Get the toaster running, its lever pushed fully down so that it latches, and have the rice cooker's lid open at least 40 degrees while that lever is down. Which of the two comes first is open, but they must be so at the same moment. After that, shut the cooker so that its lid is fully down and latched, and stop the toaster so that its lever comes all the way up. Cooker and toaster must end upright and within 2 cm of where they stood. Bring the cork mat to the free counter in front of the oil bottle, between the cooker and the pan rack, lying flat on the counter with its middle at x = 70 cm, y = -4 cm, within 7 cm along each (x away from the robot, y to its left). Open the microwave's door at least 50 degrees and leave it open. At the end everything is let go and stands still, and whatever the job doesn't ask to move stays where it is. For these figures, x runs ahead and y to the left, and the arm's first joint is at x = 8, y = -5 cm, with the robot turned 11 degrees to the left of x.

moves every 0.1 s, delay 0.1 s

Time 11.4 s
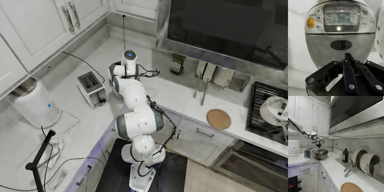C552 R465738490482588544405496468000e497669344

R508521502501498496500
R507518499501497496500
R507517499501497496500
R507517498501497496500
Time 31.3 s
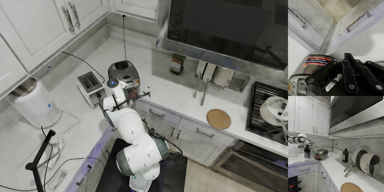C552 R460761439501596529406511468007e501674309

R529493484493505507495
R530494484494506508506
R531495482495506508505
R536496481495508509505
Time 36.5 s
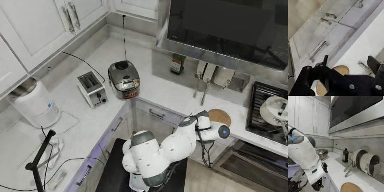C552 R602775397496583556467446578088e508675308

R525522505507504506500
R527523504506505506500
R528523505507506506500
R532526503508507508500
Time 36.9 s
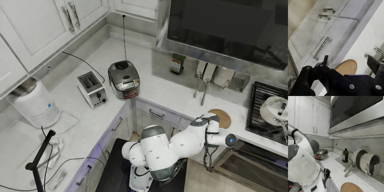C552 R612780395496579561477439576088e517674314

R523521504506504506500e532500532
R525520507506504506500e536507517
R527519510507504506500
R529522512509505507500
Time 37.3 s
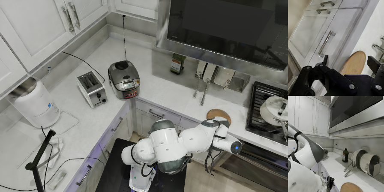C552 R623787392498576565487436575088e527675319

R530523521509505508500
R530525530509504508500
R524524534508502508500
R522524541507501507500
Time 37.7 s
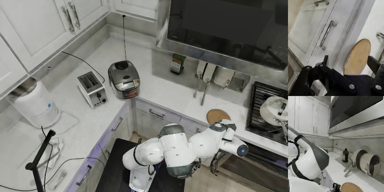C552 R634790393499574568492433573088e537681317

R520523543505500506500
R516522540504500505500
R512525537503500505500
R507527531502500505500
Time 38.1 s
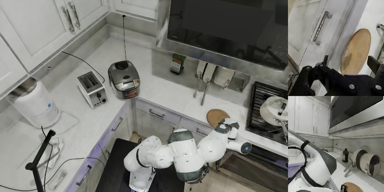C552 R642792401499571570493430571088e547688315

R504529527502499505500
R500527523502499505500
R496527519502499505500
R492528515501499505500
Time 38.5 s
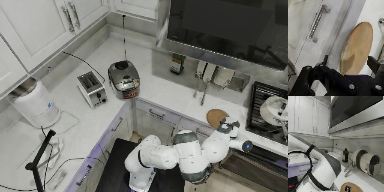C552 R647795405499571571494429570088e552692315

R489528513501499505500
R488526513501499504500
R488526514501499504500
R487527514500499504500
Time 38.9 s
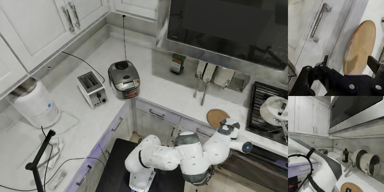C552 R647798405499570571495429570088e554694314

R486528513500498504500
R486527513500498504500e512513500
R486524513500498504500
R486522514501499504500
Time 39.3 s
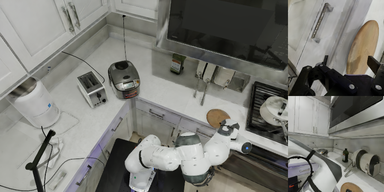C552 R647800404499570571494429570088e555695314

R486519514501499504500
R486518514501499504500
R486517514501499504500
R487516512500499504500
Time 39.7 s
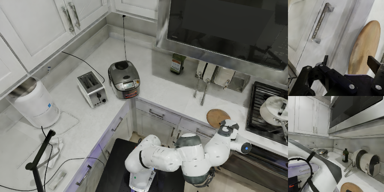C552 R647801405498570571495429570088e556696313

R490513508
R494508503
R497503500
R499501498
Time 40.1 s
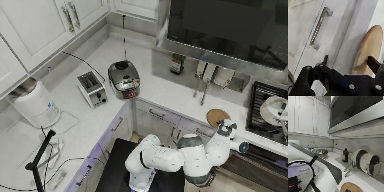C552 R644805408496569572496428569088e558698314

R499501497
R495502492
R491503488
R487504483
R483505478
R480504474
R478502472
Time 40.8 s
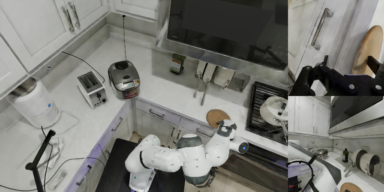C552 R643805407496570572497428570088e557697313

R481495477504499499500
R483487482508498499500
R487484489515498500492
R490481495522497500492
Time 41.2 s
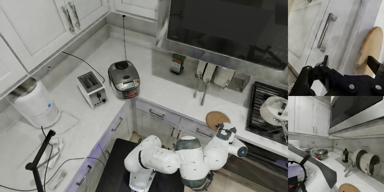C552 R640805401496569573498427569087e554696309

R494479501529497500488
R497480503532498500494
R501478505535498500490
R504474506537499499494e504566444
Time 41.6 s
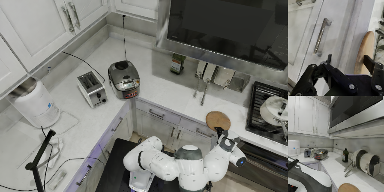C552 R637803399494554584500416554073e553702300

R507472506537499499490e504570448
R510470505538500498494
R512470503535501498492
R513470502531502497500
